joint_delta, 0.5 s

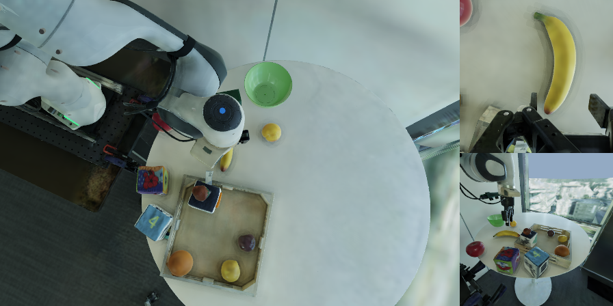R joints 5 6 -3 -132 5 136 56, 508 32 114, -5 6 -100, 85 53 -1, 66. Camera 610 -154 977, -8 19 -98, 92 40 0

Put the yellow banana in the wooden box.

R534523513467451581579499
